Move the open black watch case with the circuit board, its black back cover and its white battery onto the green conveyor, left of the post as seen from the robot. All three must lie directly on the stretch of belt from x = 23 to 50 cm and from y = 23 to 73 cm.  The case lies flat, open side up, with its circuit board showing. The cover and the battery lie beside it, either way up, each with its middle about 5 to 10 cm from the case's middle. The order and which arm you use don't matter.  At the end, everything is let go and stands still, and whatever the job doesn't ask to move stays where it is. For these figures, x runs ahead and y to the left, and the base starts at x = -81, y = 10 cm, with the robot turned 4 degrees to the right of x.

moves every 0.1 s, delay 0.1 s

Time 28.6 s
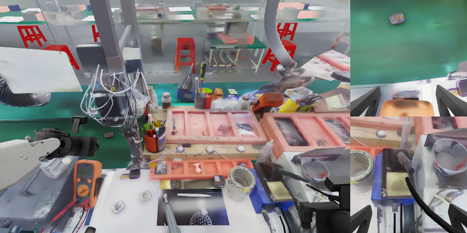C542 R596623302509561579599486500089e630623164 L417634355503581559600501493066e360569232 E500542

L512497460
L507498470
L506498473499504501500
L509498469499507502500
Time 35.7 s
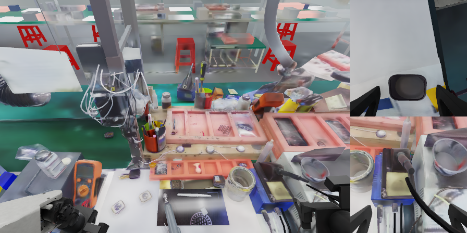C542 R596623302509561579599486500089e630623164 L426676294507600499477500403066e359572222 E500542

L499503501
L499503501
L500500500
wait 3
L500501500
hold
L500501500500500500468
L499501500500500500468
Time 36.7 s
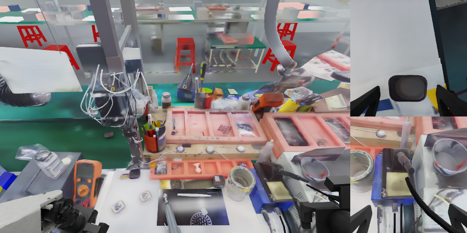C542 R596623302509561579599486500089e630623164 L426676294507600499477500403060e359572222 E500542

L499501500500500500480
L500501499499500500493
L500501499499500500493
L499501499500500500493
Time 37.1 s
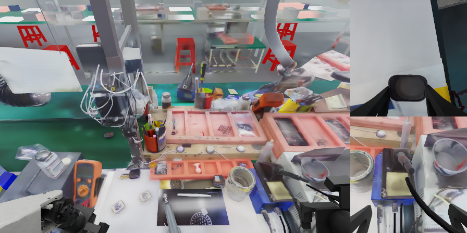C542 R596623302509561579599486500089e630623164 L426676294507600499477501403042e359572222 E500542

L499497499
L500493499
L500483499
L499475500
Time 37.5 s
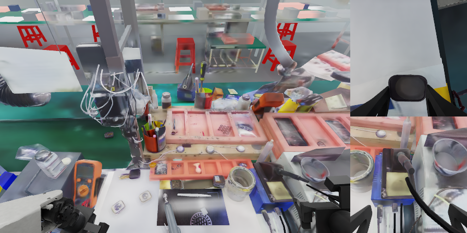C542 R596623302509561579599486500089e630623164 L426676294507600499477501403042e359571222 E500542

L498465501
L497458505
L497470505
L497487503
